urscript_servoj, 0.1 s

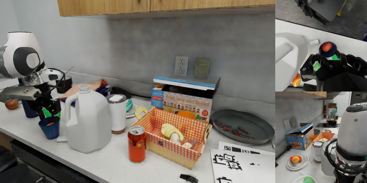R joints 35 4 12 -148 -5 156 22, 317 339 89, 6 4 -100, -52 85 0, 63. Camera 178 -348 448, 64 67 -38, 72 -70 -1
servoj([0.6044, 0.0702, 0.2118, -2.5815, -0.0909, 2.7252, 0.3790])
rq_move(74)

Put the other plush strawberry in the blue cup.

servoj([0.6044, 0.0516, 0.2147, -2.5846, -0.0798, 2.7108, 0.3714])
